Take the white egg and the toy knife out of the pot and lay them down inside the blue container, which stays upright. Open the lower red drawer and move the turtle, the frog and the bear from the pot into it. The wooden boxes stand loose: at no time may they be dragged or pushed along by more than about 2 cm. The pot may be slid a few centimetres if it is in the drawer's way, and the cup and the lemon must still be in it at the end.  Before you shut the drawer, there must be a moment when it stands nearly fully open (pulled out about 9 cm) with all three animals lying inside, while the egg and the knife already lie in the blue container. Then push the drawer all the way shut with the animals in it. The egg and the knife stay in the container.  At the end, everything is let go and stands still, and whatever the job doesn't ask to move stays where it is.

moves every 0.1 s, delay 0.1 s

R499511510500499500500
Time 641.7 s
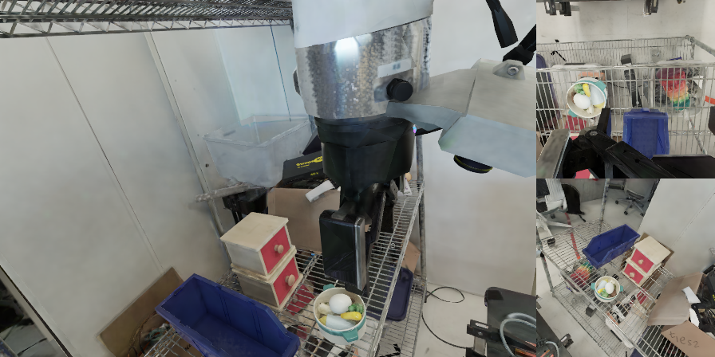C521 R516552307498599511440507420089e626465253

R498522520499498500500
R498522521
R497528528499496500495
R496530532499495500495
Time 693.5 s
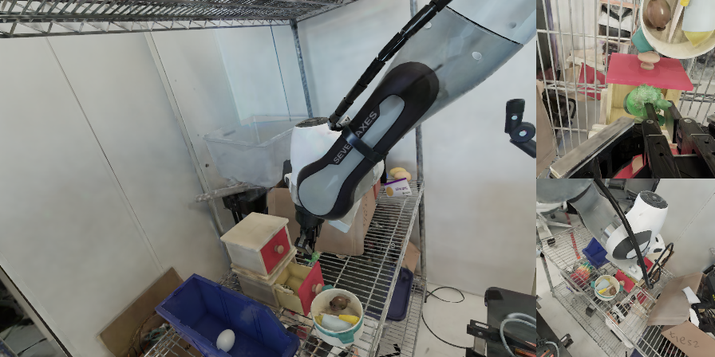C521 R498610389479597515451503413015e585490309

R470518532503509509490
R472530527501506506490
R477529519500504504490
R479532515500503503490
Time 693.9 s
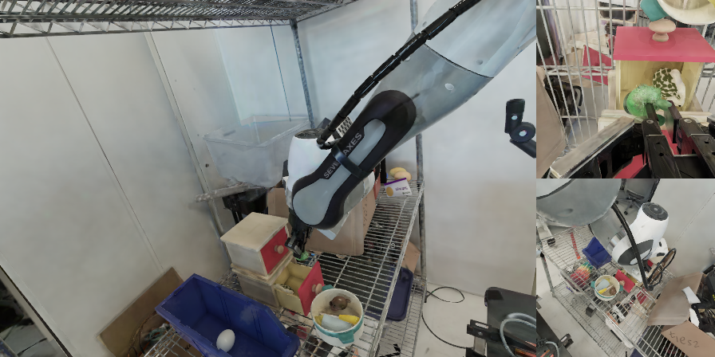C521 R491616397474595519445501417015e581498314

R481530513501503503490
R483526512501503503490
R486519510501503503490
R489515509501502502490
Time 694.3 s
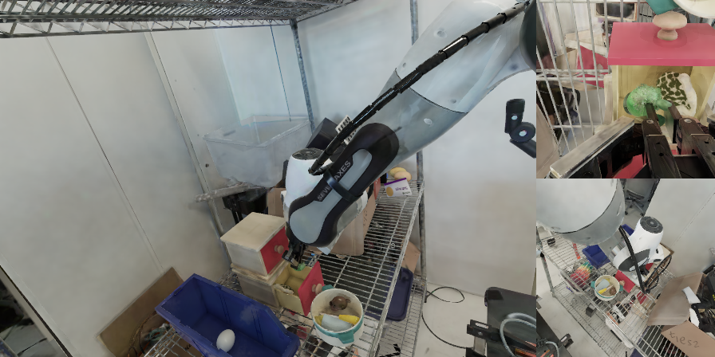C521 R487626399473595518444500417015e577506317

R491511509501502502490
R492509508501502502490
R493506507501502502490
R494505506
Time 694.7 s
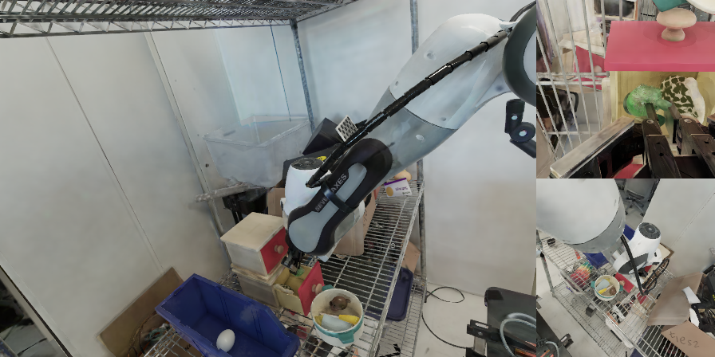C521 R486631400473595518444500417015e576511319

R495505505
R495505505
R495505505
R496504505
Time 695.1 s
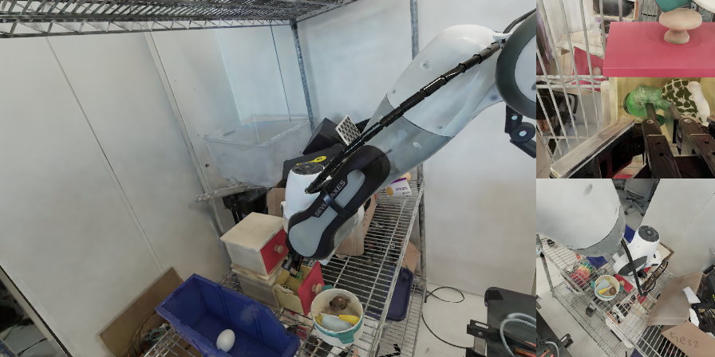C521 R485634400473595518444500417015e575513320

R496502504
R496499504
R496497504501502501523
R497496504501502501523
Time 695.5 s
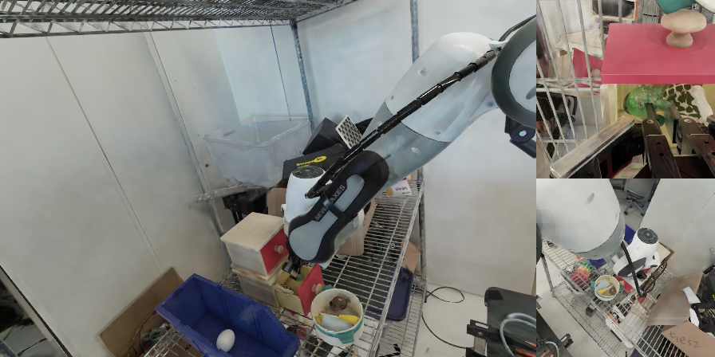C521 R485636401473594518444500417015e574515320

R497496504501502501523
R498496503501502501514
R498497502501502501505
R498498501
